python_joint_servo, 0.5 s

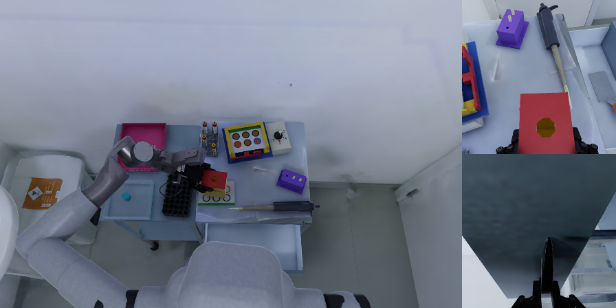R joints -53 17 -21 -78 79 -7 64, 79 -73 -92, 82 58 -2, -2 -1 -100, 11. L joints -61 57 69 -100 -39 20 -62, 380 72 122, -9 -76 -65, -99 11 2, 57. Camera 30 -1 1134, 40 1 -92, 2 -100 0
right.servo_j([-0.933, 0.290, -0.367, -1.358, 1.372, -0.121, 1.117])
right.gripper.move(0.011)
left.servo_j([-1.060, 0.992, 1.208, -1.753, -0.675, 0.350, -1.081])
left.gripper.move(0.057)

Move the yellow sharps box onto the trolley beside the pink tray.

right.gripper.move(0.000)
left.servo_j([-1.057, 1.073, 1.141, -1.771, -0.765, 0.471, -0.948])
left.gripper.move(0.016)
